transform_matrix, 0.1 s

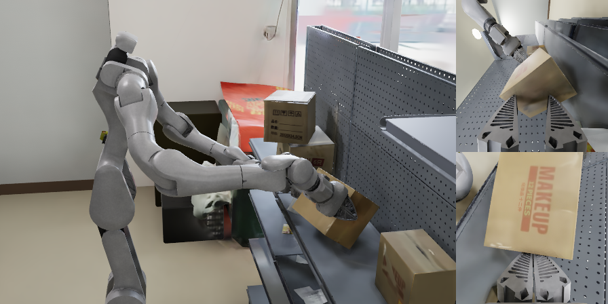R 533 -366 141, 68 32 -65, 58 30 76, 0. L 482 -140 134, 62 -78 1, 6 3 -100, 81. Base. Camera -42 -1731 875, 13 93 -34, 99 -13 0
right matrix: -0.438 0.582 0.685 0.533 0.899 0.295 0.324 -0.366 -0.014 0.758 -0.653 0.141; gripper: 0.000
left matrix: -0.781 0.058 0.622 0.482 -0.622 0.030 -0.783 -0.140 -0.064 -0.998 0.012 0.134; gripper: 0.081
base: 0.000 0.000 0.000

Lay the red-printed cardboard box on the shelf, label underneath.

right matrix: -0.403 0.591 0.699 0.536 0.915 0.266 0.302 -0.370 -0.008 0.761 -0.648 0.139
left matrix: -0.751 -0.096 0.653 0.495 -0.655 -0.014 -0.755 -0.144 0.082 -0.995 -0.052 0.130; gripper: 0.080
